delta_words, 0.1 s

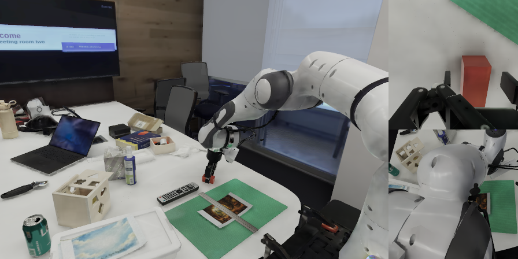R 91 642 1064, -12 99 3, -35 -1 -94, 65. Camera 662, 1 34 94, 100 -2 0

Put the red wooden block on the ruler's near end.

R left 3 down 3 away 4 tipaway 1 close 4
